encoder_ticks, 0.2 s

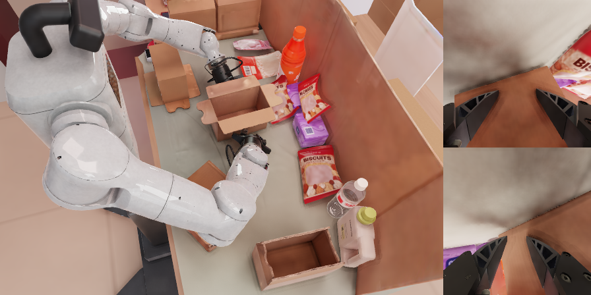R joints -33 -66 -20 -66 -97 5 -10, 454 80 40, 33 77 -55, -79 54 29, 38. L joints 57 -43 -32 -50 160 40 54, 433 223 49, 21 -80 -56, 95 2 32, 83. Camera 159 -496 993, 15 49 -86, 96 -28 0
1667,1299,1818,1293,947,2104,1934,38,2692,1556,1679,1476,3872,2498,2661,83

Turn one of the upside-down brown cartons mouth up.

1671,1316,1815,1276,944,2109,1925,40,2693,1555,1679,1471,3869,2501,2659,82
